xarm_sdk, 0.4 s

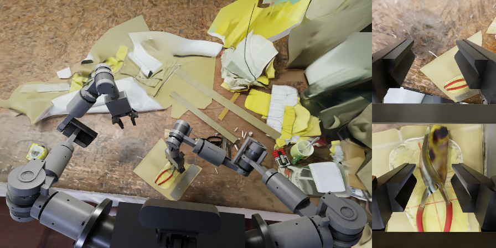R 288 56 21, 0 -1 -100, -67 -74 0, 40. L 424 300 195, -15 -10 -98, 39 -92 3, 46. Camera -42 -5 1257, 42 2 -91, 10 -100 2
right.set_servo_cartesian([287.9, 56.5, 21.3, 179.8, -0.3, -42.2])
right.set_gripper_position(454)
left.set_servo_cartesian([424.1, 299.7, 194.6, 178.0, 10.5, 22.4])
left.set_gripper_position(524)

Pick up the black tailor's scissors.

right.set_servo_cartesian([288.9, 56.1, 39.7, 180.1, -0.5, -42.2])
right.set_gripper_position(458)
left.set_servo_cartesian([425.8, 301.2, 196.1, 177.9, 10.3, 22.1])
left.set_gripper_position(513)
